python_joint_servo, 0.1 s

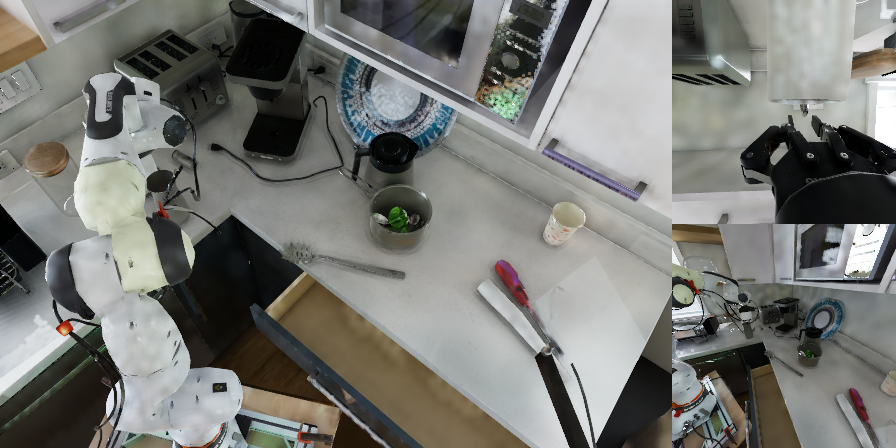R joints 19 10 13 -103 93 149 -108, 631 459 323, 40 87 -29, -91 42 0, 38. Camera -168 -367 1176, 55 14 -82, 24 -97 0
arm.servo_j([0.332, 0.172, 0.230, -1.797, 1.630, 2.606, -1.886])
arm.gripper.move(0.038)

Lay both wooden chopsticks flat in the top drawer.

arm.servo_j([0.300, -0.043, 0.216, -2.008, 1.579, 2.647, -1.676])
